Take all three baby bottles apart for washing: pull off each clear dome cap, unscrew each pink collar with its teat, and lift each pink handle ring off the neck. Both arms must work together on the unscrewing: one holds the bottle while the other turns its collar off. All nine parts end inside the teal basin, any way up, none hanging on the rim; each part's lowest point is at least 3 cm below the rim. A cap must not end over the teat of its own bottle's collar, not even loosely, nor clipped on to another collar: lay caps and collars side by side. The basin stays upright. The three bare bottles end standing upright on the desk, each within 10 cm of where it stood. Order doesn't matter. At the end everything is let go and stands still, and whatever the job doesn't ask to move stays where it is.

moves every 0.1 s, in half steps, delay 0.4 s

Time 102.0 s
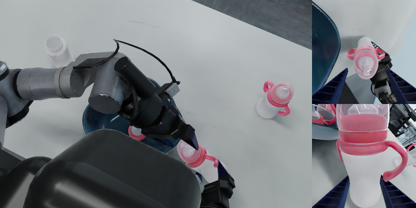C572 R537741287501550586581448529060e564675176 L519718293559575471573435480080e414676316

L500500500500500500460
L486482507500500500460
L471464514500500500460
L456444523500496500490
L447436528500494500490
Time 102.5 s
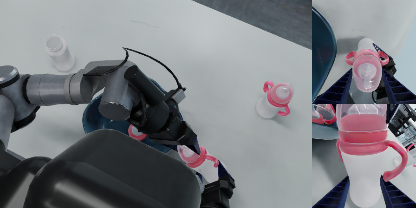C572 R537741287501551586581448529060e564675176 L522722292559576471573435480058e417678315

L449468531500490504490
L454504533500484509490
L458534529499482512490
L465550528502484513490
L471562523502486517490
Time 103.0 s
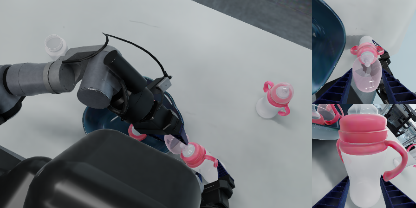C572 R537741287501550586581449529060e564675176 L513712297559576473575436482058e409673317

L475566521502486519490
L480568518503486521490
L483570515502486523490
L488564512503486525490
L490558511504486527490
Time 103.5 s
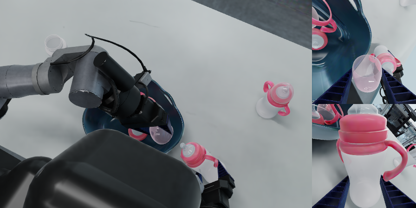C572 R537741287501550586581448529060e564675176 L503722305552583482584446493058e404673315

L495550507504486527490
L497544504504486527490
L499540503504490527490
L501536502505492524490
L501526502504492518490
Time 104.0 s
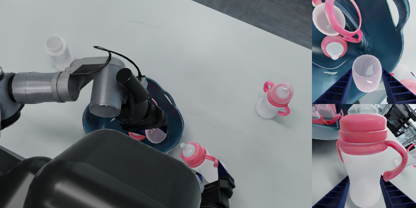C572 R537741287501550586581448529060e564675176 L500739309534594491594467504058e411677315

L500520500502496508490
L500518500
L501518497
L501516497
L500512500
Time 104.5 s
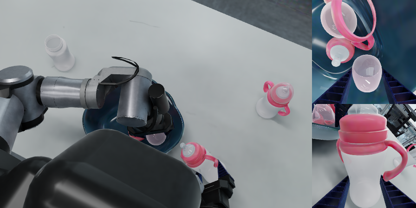C572 R537741287501550586581448529060e564675176 L500748309515599497598485512058e424680315

L499512498
L501512497
L501512497
L500508500
L499502498500502500514
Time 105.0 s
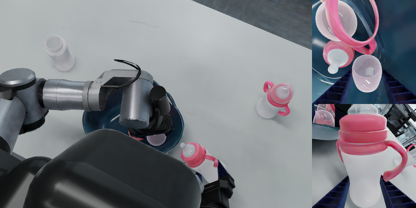C572 R537741287501550586581448529060e564675176 L500751309515599498598486513058e424681314

L499500498500502500511
L499500498500500500508
hold
hold
hold
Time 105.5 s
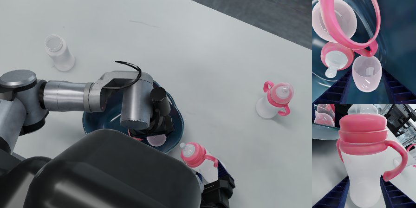C572 R537741287501550586581448529060e564675176 L500753309515599497598486512063e425681314

L498468501499498498500
L497438499500498496500
L517408494499494480500
L532392484499492470500
L546396471497500466511
L556404460494508465511e491490509
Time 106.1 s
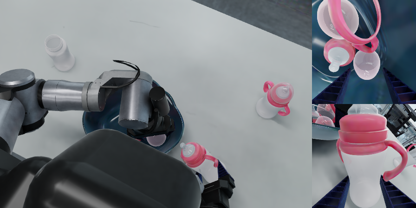C572 R537741287501550586581448529060e564675176 L499749309515599497598486513068e424681314

L555426458492514466507e493494503
L552442461495520467500
L536468469495520476500
L525482477496518482500
L521496483495522480500
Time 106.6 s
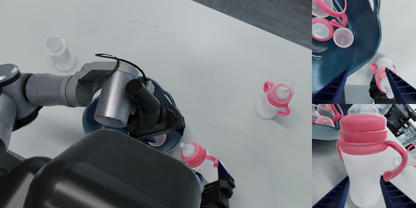C572 R537741287501550586581448529060e564675176 L510725302541591493591460513078e419678316

L521502483494526478500
L519514489495520485500
L519518493497514490500
L515518490497510493500
L510512493496506495500
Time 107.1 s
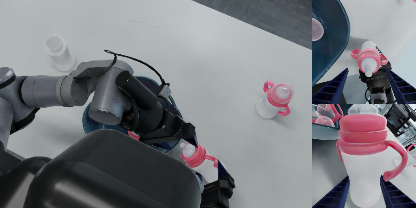C572 R537741287501550586581448529060e564675176 L518718294557580479581441496079e416680314

L507510497
L509508496
L509508496
L507506497
L506506499
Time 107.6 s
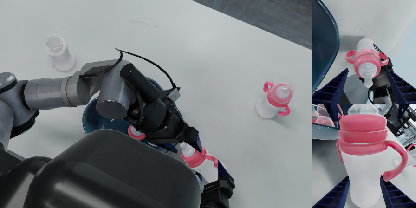C572 R537741287501550586581448529060e564675176 L522722292560574470575435490079e416682312

L507506497
L505504497
L504502498500500500460
L503502501502500499460
L503502501500500500460
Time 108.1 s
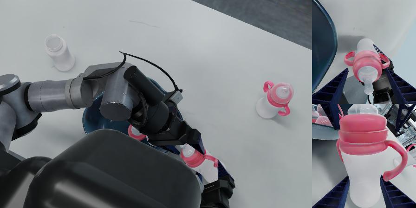C572 R537741287501550586581448529060e564675176 L523724291560574470575435490079e418683311

L501500502500500500460
L501500502500500500460
L500500500500500500460
hold
L501500502473466513490
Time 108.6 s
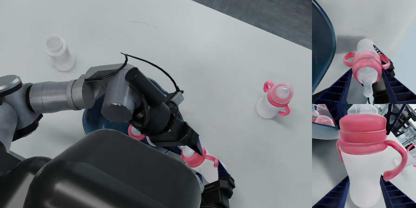C572 R537741287501550586580448529060e564675176 L524724291560574470575435489060e418683311

L500500500445432529490
L500500500437422530490
L500500500439424529490
L500500500437424530490
L500500500437422530490
L500500500437422530490
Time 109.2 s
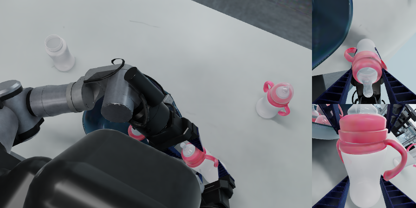C572 R537741287501550586580448529060e564675176 L524724291560574470580449532060e418686308

L500500500439424529490
L496494502457446521490e511524463
L493488503473466513490e507514477
L484478508477472511490
L475468512478474510490
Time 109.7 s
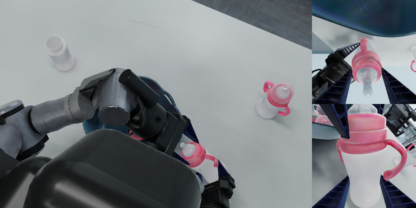C572 R537741287501551586580448529060e564675176 L524724291560574470536508593060e419693299

L484478508489484505490
L495492504
hold
hold
hold
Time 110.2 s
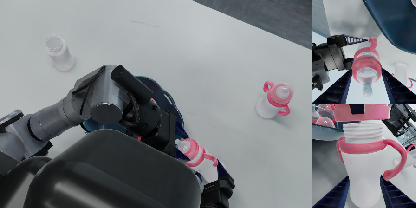C572 R537741287501550586581449529060e564675176 L521720292560574470504535594060e419695295

L478494509510508506490
L455488517519516513490
L446500522526518512490
L441518520526518512490
L440534513522518514490
L443540512519518513490e458472523
L445546511520518515490e458472523
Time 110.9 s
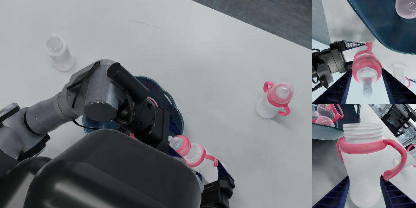C572 R537741287501550586581448529060e564675176 L514719295553580473508527596060e417693299

L447548510520520515490
L452550507522522514490
L452554507523522516490
L463546502519522517490
L473540500519518515490e504486518
